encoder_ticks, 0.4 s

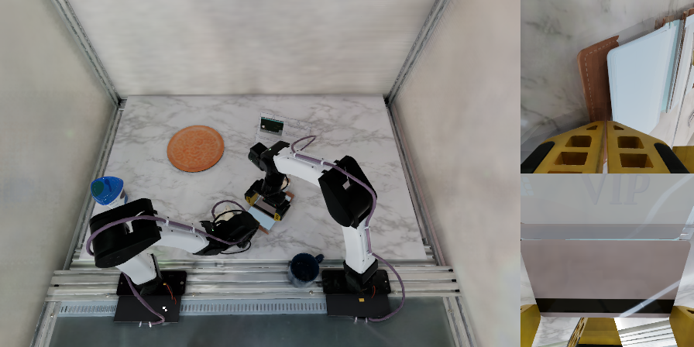R joints 42 116 83 -64 -21 72, 220 -31 44, -32 20 -93, -55 -84 1, 85. L joints -66 93 29 15 -17 -107, 181 -2 13, 51 -47 -72, 53 -49 69, 0. Camera -173 -10 954, 51 -1 -86, -1 -100 1
2526,3363,2990,1322,1805,2871,85,1296,3101,2382,2218,1853,830,0

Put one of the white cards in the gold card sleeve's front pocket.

2521,3374,2994,1326,1805,2865,83,1296,3101,2382,2218,1853,830,0
